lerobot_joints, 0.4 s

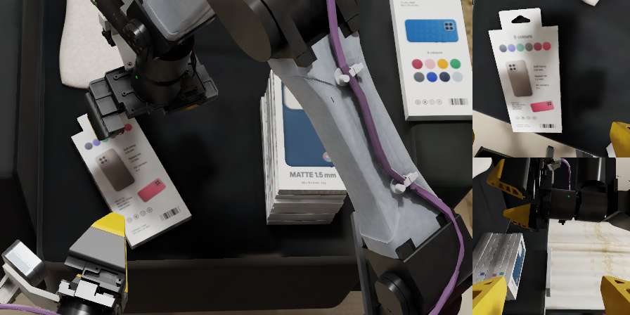R joints 131 181 117 63 63 -90, -277 334 222, 37 93 -1, -1 2 100, 67. L joints 124 145 74 -15 -5 14, -230 518 127, -10 0 -99, 93 35 -10, 92. Camera -276 10 1229, 13 37 -92, 99 -9 10
{"right_j1.pos": 131.0, "right_j2.pos": 181.5, "right_j3.pos": 117.1, "right_j4.pos": 63.1, "right_j5.pos": 63.0, "right_j6.pos": -89.8, "right_grip.pos": 72, "left_j1.pos": 124.4, "left_j2.pos": 145.4, "left_j3.pos": 73.8, "left_j4.pos": -15.2, "left_j5.pos": -5.0, "left_j6.pos": 13.9, "left_grip.pos": 99}

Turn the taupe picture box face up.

{"right_j1.pos": 131.0, "right_j2.pos": 181.5, "right_j3.pos": 117.1, "right_j4.pos": 63.1, "right_j5.pos": 63.0, "right_j6.pos": -89.8, "right_grip.pos": 72, "left_j1.pos": 126.2, "left_j2.pos": 150.4, "left_j3.pos": 77.0, "left_j4.pos": -15.9, "left_j5.pos": -4.7, "left_j6.pos": 12.2, "left_grip.pos": 100}
